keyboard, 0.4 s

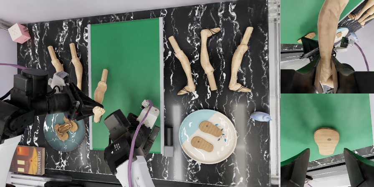R -140 638 -176, 0 100 -2, 90 -1 -43, 67. L -249 511 -52, 53 85 6, 58 -41 70, 20. Camera 705, -20 98 -1, 98 20 0

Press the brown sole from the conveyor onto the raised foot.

R> f3 x1 L> x20
